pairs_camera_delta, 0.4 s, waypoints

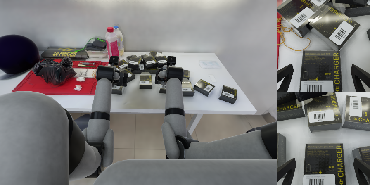R 161 -71 764, 12 -1 99, 99 12 -12, 90. L -120 -70 758, 9 0 100, 99 10 -8, 89. Base. Camera 562, 0 -70 -72

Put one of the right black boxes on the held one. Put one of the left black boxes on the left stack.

R: position x=-1 y=+32 z=+32 rotation rx=-0.1 ry=+0.1 rz=-0.1 grip=+1 | L: position x=-3 y=+33 z=+29 rotation rx=+0.5 ry=+0.9 rz=+0.3 grip=+1 | base forward=+0 left=+0 turn_left=+0.0
